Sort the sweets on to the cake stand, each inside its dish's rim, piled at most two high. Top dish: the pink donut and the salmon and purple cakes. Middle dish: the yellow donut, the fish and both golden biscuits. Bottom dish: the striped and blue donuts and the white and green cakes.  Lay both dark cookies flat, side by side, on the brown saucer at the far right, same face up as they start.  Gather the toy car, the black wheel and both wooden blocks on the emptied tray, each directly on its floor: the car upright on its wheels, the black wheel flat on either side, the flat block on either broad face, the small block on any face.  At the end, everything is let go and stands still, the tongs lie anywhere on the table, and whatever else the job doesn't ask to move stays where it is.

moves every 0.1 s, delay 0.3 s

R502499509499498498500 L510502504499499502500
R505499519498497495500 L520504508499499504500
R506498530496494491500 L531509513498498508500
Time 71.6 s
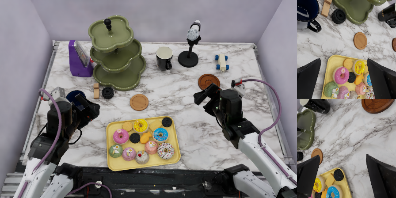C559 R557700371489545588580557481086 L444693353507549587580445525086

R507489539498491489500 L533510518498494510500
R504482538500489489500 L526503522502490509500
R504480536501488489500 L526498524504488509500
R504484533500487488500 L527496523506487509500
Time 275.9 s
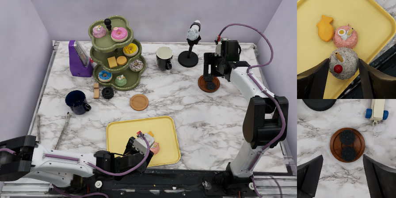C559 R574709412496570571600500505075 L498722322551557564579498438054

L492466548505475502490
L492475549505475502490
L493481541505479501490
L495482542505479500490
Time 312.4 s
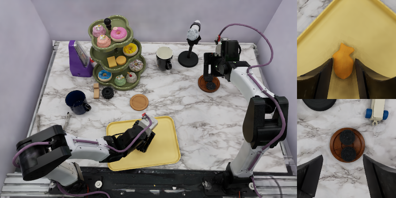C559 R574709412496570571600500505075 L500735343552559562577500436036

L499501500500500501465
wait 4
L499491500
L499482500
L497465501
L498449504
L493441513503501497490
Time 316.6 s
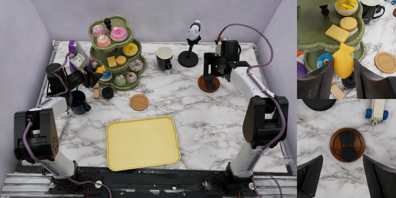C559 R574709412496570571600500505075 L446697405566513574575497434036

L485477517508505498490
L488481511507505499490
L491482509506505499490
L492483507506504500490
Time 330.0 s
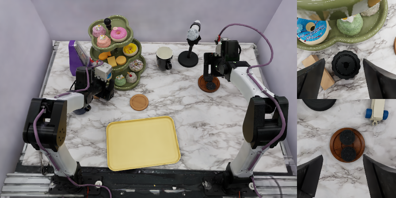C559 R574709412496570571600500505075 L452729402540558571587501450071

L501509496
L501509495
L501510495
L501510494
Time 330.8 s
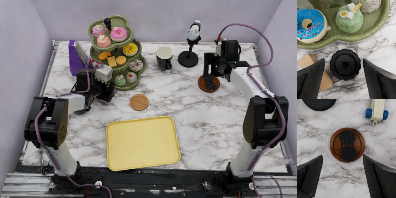C559 R574709412496570571600500505075 L452733401540559570587501450071

hold
hold
hold
L500501499499500501460
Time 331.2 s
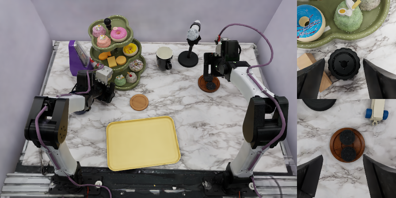C559 R574709412496570571600500505075 L452733401540558571587501450071

L500500499499500501460
L500500499499500501460
L499500499499500501460
L499500499499500501460
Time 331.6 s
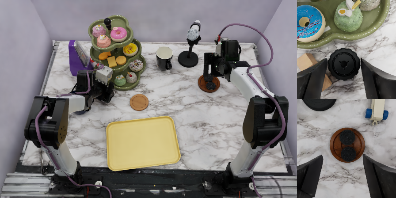C559 R574709412496570571600500505075 L452733401540558571587501450059

L499500500499500501460
hold
hold
hold
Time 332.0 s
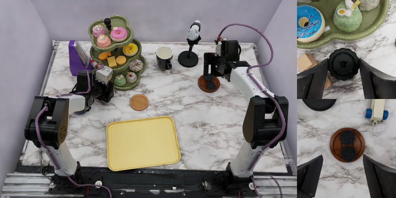C559 R574709412496570571600500505075 L452733401541558570586501450056

hold
hold
hold
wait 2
L498494500
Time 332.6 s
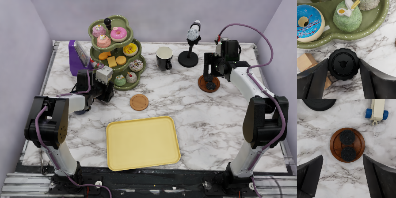C559 R574709412496570571600500505075 L452733401541559570586500450056

L496488500
L497476500
L497464500
L501458498504500500490
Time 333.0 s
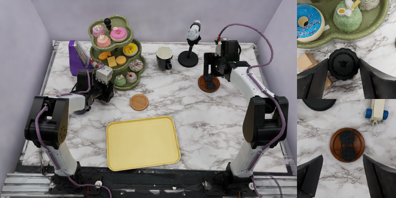C559 R574709412496570571600500505075 L452733401540560569586500450056

L505455495506501500490
L513465483505504500490
L521474473504508499490
L520484472503508499490
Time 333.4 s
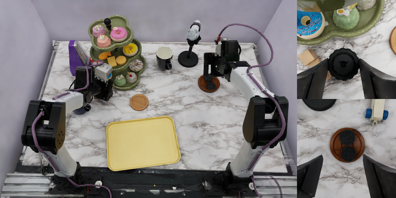C559 R574709412496570571600500505075 L452726398540562568587499450056

L521494466501510499490
L522498463501511499490
L526499459501513499490
L521497469502511499490
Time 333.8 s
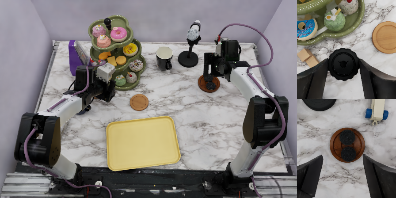C559 R574709412496570571600500505075 L457718392544560567584501445056

L522496471503512498490
L522499471502513498490
L526503462501515498490
L522501470502513498490
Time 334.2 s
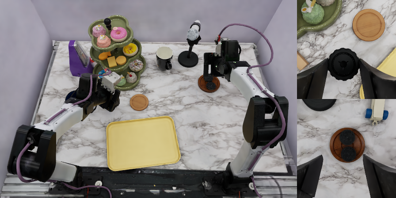C559 R574709412496570571600500505075 L463718381549561562578501437056

L522500470502513497490
L522502469502513497490
L526504461502515497490
L521503469502513498490
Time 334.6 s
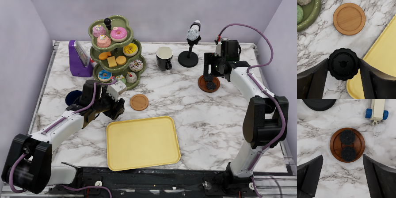C559 R574709412496570571600500505075 L469718371556561556570501428056

L521502470502512497490
L522503470502512497490
L526507462501514498490
L520504472501510497490
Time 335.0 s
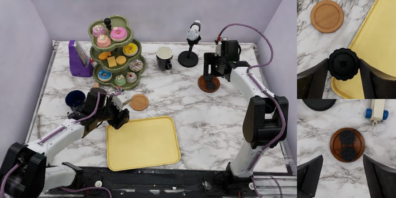C559 R574709412496570571600500505075 L476719361563561548561501420056

L518503477502507497490
L514504480501505497490
L516505478501505497490
L515502482502504497490
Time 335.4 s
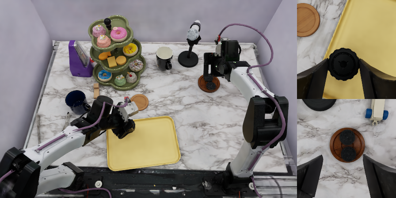C559 R574709412496570571600500505075 L482721351569561540549501413056

L511500491502501496490
L510500494502499496490
L509500496502498496490
L509499496503499495490
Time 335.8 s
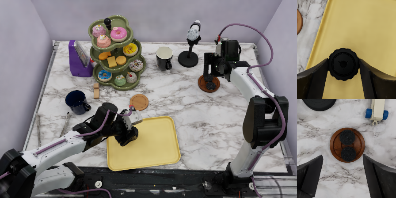C559 R574709412496570571600500505075 L486723343571562533542501409056

L509498497503499495490
L509497499503498495490
L510497499503499495490
L510497499502499494490
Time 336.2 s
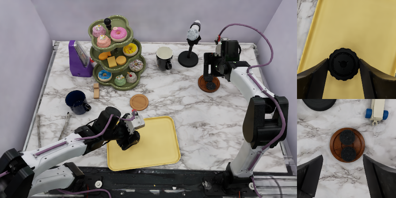C559 R574709412496570571600500505075 L487725339571563532541501409056

L507497501502498494490
L506496503502498495490
L506495504503498495490
L506495504503498495490
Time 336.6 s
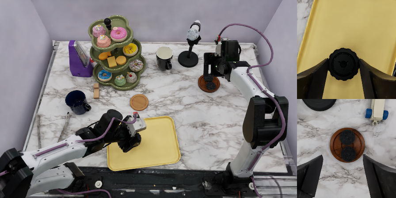C559 R574709412496570571600500505075 L489725337571563532540501408056

L506494504503498495490
L505494504502498494490
L505495504502499495490
L504495504502499496490
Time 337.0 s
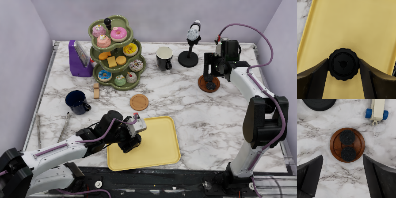C559 R574709412496570571600500505075 L489726337571563532541501409056

L504496504502500497490
L502497502
hold
hold
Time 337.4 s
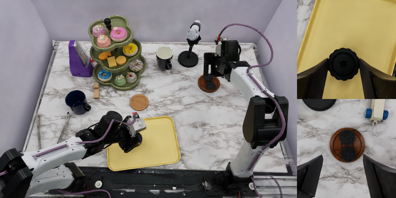C559 R574709412496570571600500505075 L490725338572560534542501409056

L499502499
L499502499
hold
hold
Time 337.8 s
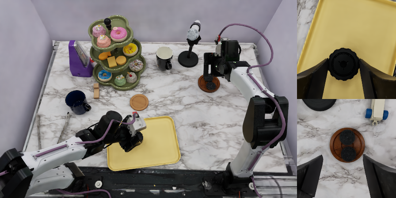C559 R574709412496570571600500505075 L491724338573558535542501409056

hold
L500506499
L500511499
L500514499
L500514500
L502510502
L503504503
L503504503
L503505503
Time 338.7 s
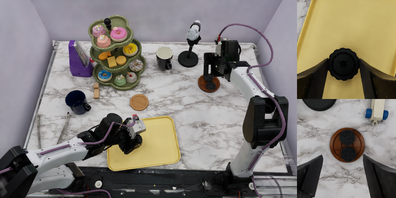C559 R574709412496570571600500505075 L490729337573560533542500409056

L502505502
L501505502
L502503502
L502501502
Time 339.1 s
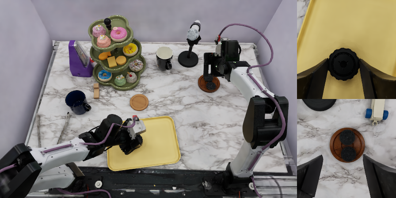C559 R574709412496570571600500505075 L490730338573559534542501409056

L501502502
L501501502
hold
hold
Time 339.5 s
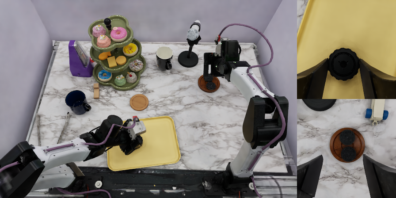C559 R574709412496570571600500505075 L490731338573559534542501409056

L501501500500500500514
L500501500500500500514
L500500500500500500514
hold
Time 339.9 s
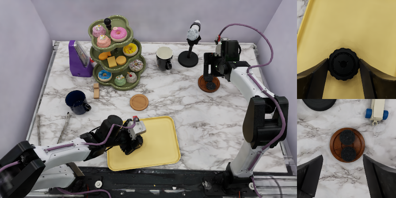C559 R574709412496570571600500505075 L490732338573559534542501409056

hold
hold
hold
hold
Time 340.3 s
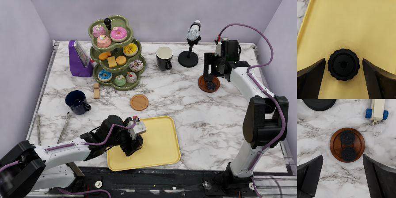C559 R574709412496570571600500505075 L491731338574558534542501409069

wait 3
L498491499
L497482499
L493469497499498501500
L493456497499497500500
L482454493498494501500
L469461486495490503500
L456475485492487505500
L449484489491485506500
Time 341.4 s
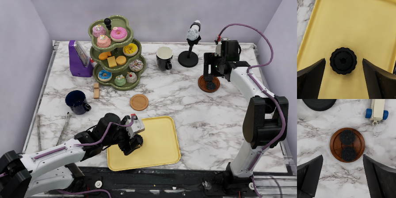C559 R574709412496570571600500505075 L490720337575556536542502409069

L454491493491486507500
L456494501490486506493
L458494506490488505493
L465493508492490503494
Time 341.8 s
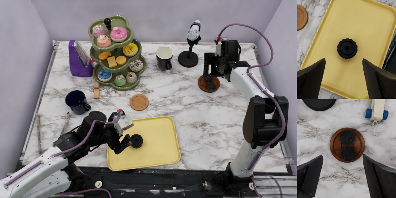C559 R574709412496570571600500505075 L479711335571556543552500415069

L469492515494491502493
L476494519494493502493
L475495527494492502495
L476495535495490501493
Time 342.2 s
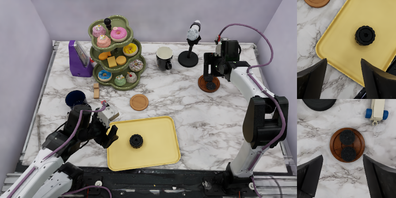C559 R574709412496570571600500505075 L465711339560562551567495426062

L480494537496490500493
L483492540498489499494
L486490546500488499493
L486489550501487498493
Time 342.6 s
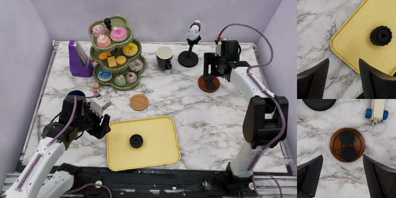C559 R574709412496570571600500505075 L456713348550569551578489438051

L486488552502485498495
L485490555502484499500
L485492555501483499500
L484493556501482499500
